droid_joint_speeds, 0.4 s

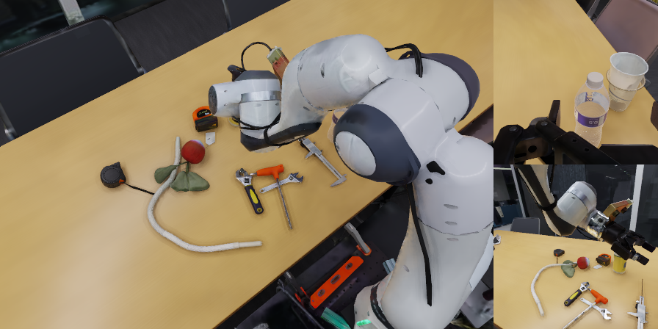R joints 10 20 -6 -119 -63 100 -42, 517 -192 248, -17 -91 -38, -98 18 0, 89. Camera 36 390 1057, 44 -30 -85, -57 -82 0

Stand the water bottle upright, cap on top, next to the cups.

[-0.01, 0.00, 0.01, 0.00, -0.01, 0.01, 0.00, 0.00]
